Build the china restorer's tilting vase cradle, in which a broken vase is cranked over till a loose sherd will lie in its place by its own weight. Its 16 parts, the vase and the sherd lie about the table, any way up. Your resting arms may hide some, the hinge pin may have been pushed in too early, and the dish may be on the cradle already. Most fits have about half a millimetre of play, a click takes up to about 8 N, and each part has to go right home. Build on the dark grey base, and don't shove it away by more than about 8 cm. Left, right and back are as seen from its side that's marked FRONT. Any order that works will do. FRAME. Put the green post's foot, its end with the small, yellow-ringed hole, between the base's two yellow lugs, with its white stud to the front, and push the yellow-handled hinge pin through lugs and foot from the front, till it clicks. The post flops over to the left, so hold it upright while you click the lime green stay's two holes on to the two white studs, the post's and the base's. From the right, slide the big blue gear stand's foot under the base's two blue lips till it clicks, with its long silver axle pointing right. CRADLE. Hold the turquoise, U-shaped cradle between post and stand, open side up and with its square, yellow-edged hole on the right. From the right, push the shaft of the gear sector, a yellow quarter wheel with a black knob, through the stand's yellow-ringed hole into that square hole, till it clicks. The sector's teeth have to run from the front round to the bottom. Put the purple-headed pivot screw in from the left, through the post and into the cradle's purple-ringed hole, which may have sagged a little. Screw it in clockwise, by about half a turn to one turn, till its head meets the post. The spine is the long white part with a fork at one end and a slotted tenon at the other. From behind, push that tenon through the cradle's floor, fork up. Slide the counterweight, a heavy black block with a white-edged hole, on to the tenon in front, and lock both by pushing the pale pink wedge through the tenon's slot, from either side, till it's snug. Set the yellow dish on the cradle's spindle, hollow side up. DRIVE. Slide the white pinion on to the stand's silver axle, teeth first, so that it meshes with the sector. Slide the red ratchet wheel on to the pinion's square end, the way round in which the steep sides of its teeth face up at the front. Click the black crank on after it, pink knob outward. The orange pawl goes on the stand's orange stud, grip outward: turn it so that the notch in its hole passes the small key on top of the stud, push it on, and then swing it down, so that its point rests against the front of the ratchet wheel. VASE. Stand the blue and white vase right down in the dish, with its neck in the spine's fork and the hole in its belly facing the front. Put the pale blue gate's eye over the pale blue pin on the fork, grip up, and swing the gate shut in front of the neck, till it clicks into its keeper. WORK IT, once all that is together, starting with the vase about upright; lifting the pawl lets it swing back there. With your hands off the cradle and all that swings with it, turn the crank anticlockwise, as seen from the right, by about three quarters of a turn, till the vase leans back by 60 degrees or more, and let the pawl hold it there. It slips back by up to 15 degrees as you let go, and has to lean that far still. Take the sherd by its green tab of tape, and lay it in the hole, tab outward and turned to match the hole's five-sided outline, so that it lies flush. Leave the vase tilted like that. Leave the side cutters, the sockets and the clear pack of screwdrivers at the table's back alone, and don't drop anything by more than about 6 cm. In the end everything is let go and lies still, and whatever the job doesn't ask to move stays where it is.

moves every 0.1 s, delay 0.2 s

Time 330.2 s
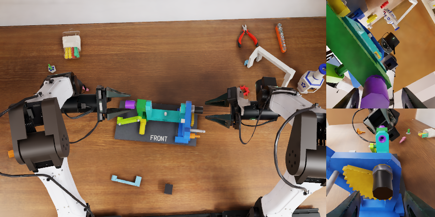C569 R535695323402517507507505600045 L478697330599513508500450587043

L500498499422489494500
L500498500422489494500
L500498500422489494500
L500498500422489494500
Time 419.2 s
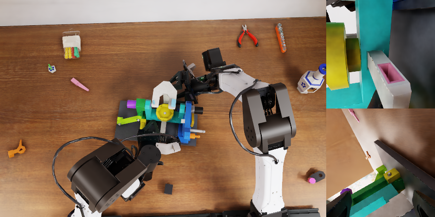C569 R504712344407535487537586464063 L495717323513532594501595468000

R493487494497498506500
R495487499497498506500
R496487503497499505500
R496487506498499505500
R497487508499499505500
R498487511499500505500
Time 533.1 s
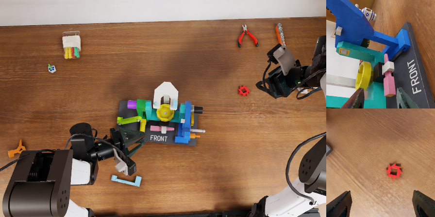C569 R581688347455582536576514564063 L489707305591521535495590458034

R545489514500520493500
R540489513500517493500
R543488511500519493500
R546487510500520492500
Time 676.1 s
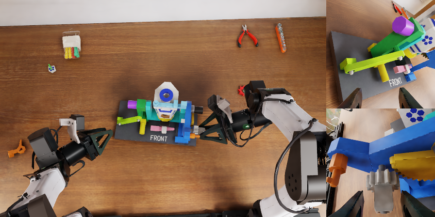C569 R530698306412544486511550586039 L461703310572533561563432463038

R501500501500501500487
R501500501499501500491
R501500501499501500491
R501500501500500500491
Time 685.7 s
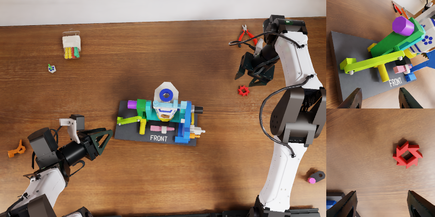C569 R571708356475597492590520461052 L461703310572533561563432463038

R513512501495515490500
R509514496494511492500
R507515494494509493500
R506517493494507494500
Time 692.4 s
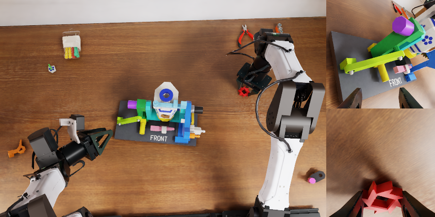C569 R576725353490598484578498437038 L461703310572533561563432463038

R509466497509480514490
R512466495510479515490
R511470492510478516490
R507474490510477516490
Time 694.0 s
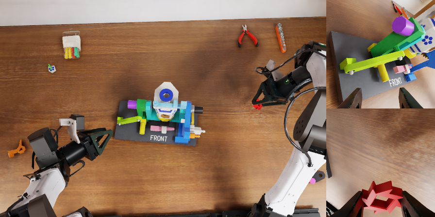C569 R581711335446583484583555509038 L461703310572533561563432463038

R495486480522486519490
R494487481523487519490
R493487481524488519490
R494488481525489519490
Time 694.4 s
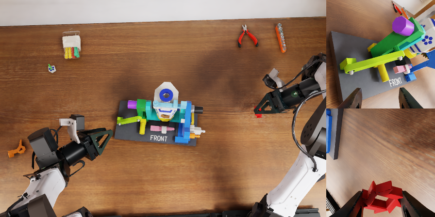C569 R580711327434574487569567530038 L461703310572533561563432463038

R493489482526491519490
R493489482527493519490
R491490482528495519490
R491491482528496518490
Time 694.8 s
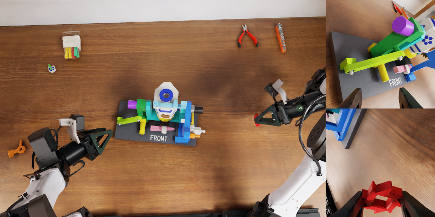C569 R579711320422562492552571548038 L461703310572533561563432463038

R487491484529498517490
R484491487530500516490
R474489493531500514490
R467487498533500512490
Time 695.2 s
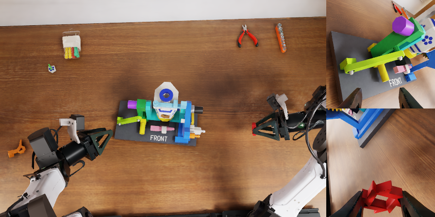C569 R575711313412547499536568564038 L461703310572533561563432463038

R462482503531499509490
R457479505528498508490
R460478506523499507490
R461477502520499508490
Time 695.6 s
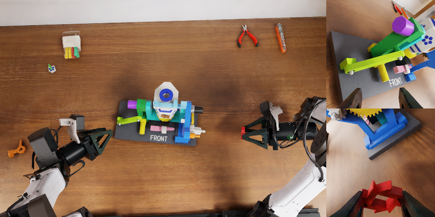C569 R564710310407536507526552581038 L461703310572533561563432463038

R462477499517499509490
R464477498515499509490
R473480499512500508490
R479481498509501508490
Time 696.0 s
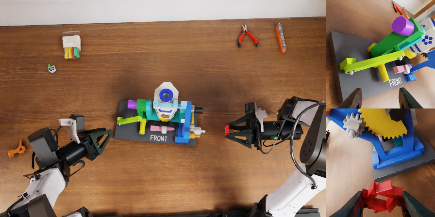C569 R551705310405530507518536592038 L461703310572533561563432463038

R482483496507501507490
R483485495506500507490
R486485495505500507490
R489488496504501506490
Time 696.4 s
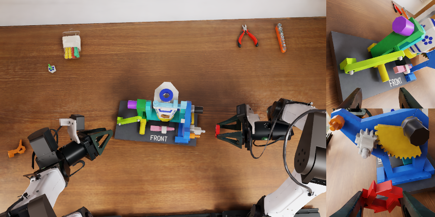C569 R544702309403525506513527595038 L461703310572533561563432463038

R491489496505501505490
R491488496504501505490
R491489496504501505490
R491489496503501505490
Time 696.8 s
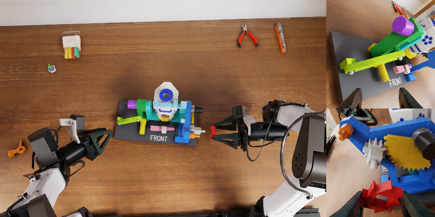C569 R540700308403522505510523597038 L461703310572533561563432463038

R494490496502501505490
R497491498501502504490
R499493499502502503490
R499493498501502503490
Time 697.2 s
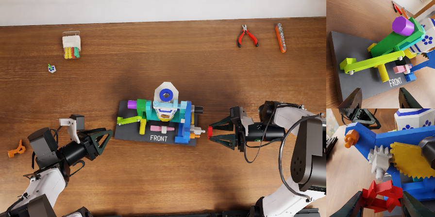C569 R538699307402520504509522597038 L461703310572533561563432463038

R499494498501502503490
R499494499502502503490
R499495499501502503490
R499496500
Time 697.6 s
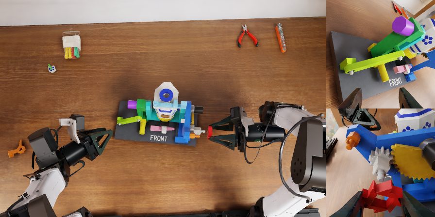C569 R537698306402519505509521597038 L461703310572533561563432463038

hold
hold
hold
hold
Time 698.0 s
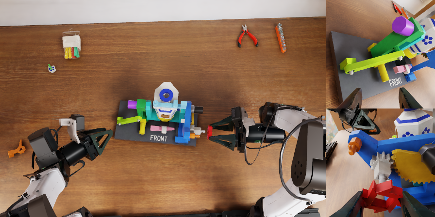C569 R537697306402517506510521597038 L461703310572533561563432463038

hold
R497500500501499500490
R494500501502499500490
R493499500
R494498499
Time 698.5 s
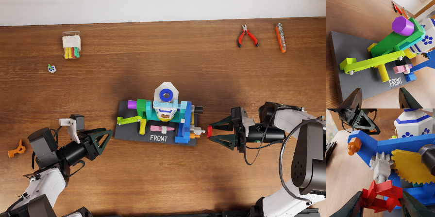C569 R537697307402517506510519598038 L461703310572533561563432463038

R495499499496501501490
R495500500496501501490
R494499500495501501490
R494499499494501501490
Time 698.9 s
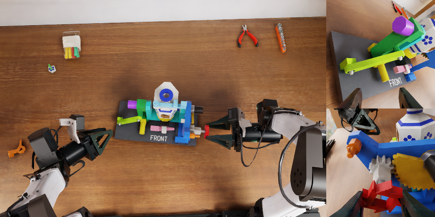C569 R535697307402517507509515598038 L461703310572533561563432463038

R494499499493501501490
R495499499493500501490
R496500499494500501490
R498500499496500501490
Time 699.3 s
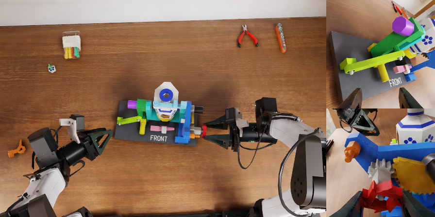C569 R533697307402517507509515598038 L461703310572533561563432463038

R499500499497501500490
hold
hold
hold
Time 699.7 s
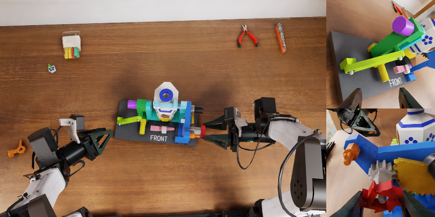C569 R532697307402516507510518598038 L461703310572533561563432463038

hold
hold
R500501501
hold
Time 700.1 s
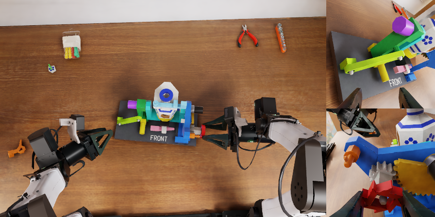C569 R532697307402516507510519598038 L461703310572533561563432463038

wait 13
R500501502
R500501502
hold
hold
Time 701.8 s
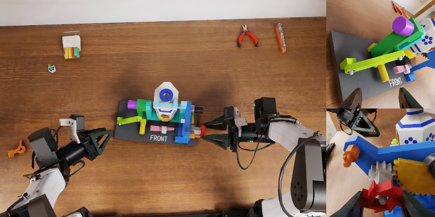C569 R532697307402516507510520598038 L461703310572533561563432463038

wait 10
R500499500
hold
hold
hold
hold
R498499499
R496499500
R497499498
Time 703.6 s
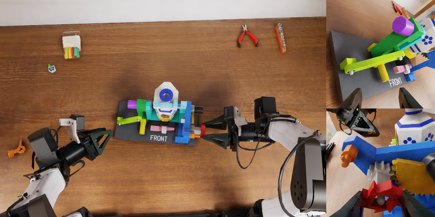C569 R532697308402517507510519598038 L461703310572533561563432463038

R499500496497500500490
R499500496
R499500496
R499500496
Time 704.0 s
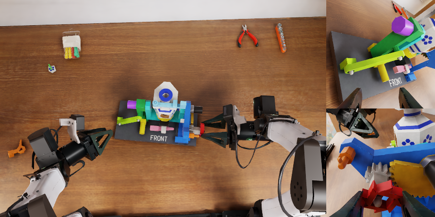C569 R531697308402516507510520598038 L461703310572533561563432463038

R499500496
R499500496
R499500496
R499500496
R499500497
R499501497
R499501497
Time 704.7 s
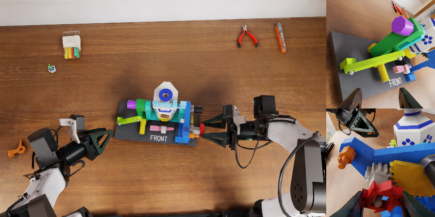C569 R531697308402517507510519598038 L461703310572533561563432463038

R500500497
hold
hold
hold
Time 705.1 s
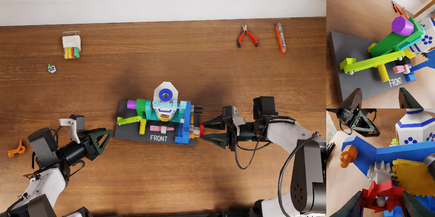C569 R531697307402517506510520597038 L461703310572533561563432463038

R499499501
R497499501
R497500501
R498500500
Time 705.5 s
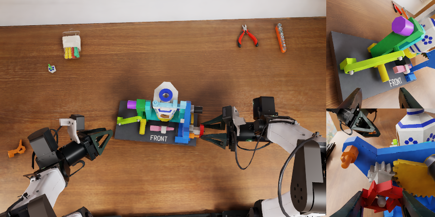C569 R531697307402516506510519598038 L461703310572533561563432463038

R500501501497501499490
hold
hold
hold
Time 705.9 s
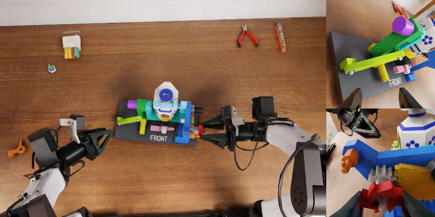C569 R530696307401516506509519598038 L461703310572533561563432463038

hold
R499501501
R497501501
R497501500
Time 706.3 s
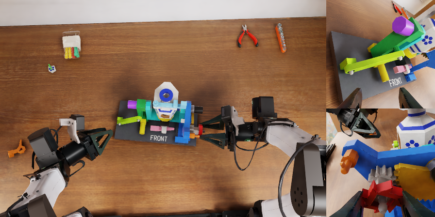C569 R530696307402516506510520598038 L461703310572533561563432463038

hold
hold
hold
hold
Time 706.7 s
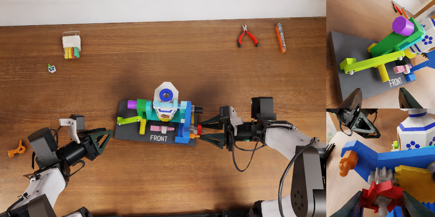C569 R529696307402516506510519598038 L461703310572533561563432463038

hold
R497501501
R494501500
R494501500
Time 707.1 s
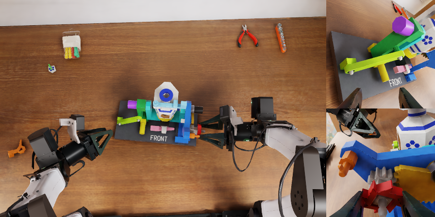C569 R529697307402516506510519598038 L461703310572533561563432463038

R494501499495500500490
R494501498495499501490
R494500498496499501490
R497500498497500500490
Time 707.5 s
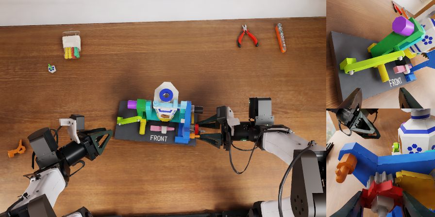C569 R527697308402516506509517598038 L461703310572533561563432463038

R498500498497500500490
R498500498
R498501498
R498501498
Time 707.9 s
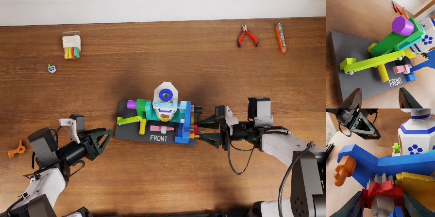C569 R526696308402517506509518598038 L461703310572533561563432463038

R498501498
R499501498
R499501498
R499500498
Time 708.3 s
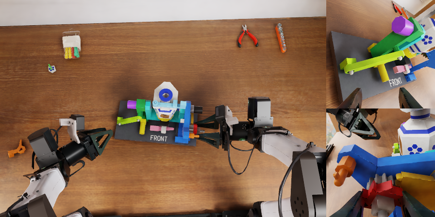C569 R526696308402517506510519598038 L461703310572533561563432463038

R499500498
R499501498
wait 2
R499500498499499501524
R499500499499499501524
R500500500500500500515
R503500504
R503500504
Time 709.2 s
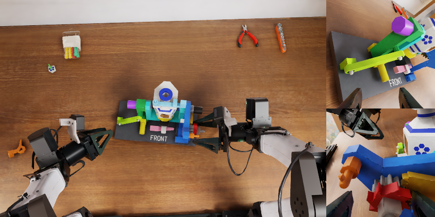C569 R525697306401516504508520598060 L461703310572533561563432463038

R503500504
R506499503
R509499503
R510496506503501500500
R511494509507501501500
